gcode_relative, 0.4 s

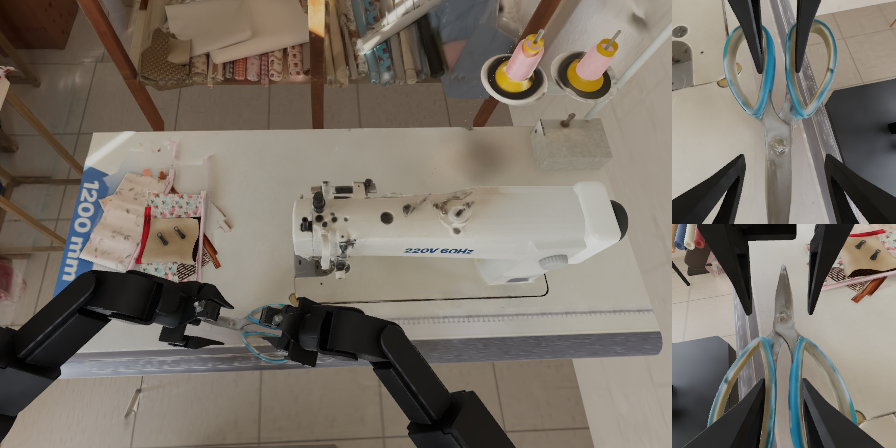R 547 -110 71, 14 77 -62, 98 -19 -1, 28. L 559 -22 65, -12 -66 -74, -98 19 -1, 61. Base. Camera 424 -201 827, 40 -3 -92, -2 -100 3

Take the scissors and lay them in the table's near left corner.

T1 G91 G1 X0.0 Y0.0 Z0.0 A0.0 B0.0 C0.0 S17.6
T2 G91 G1 X1.0 Y-0.9 Z-2.5 A0.1 B0.2 C0.3 S62.2
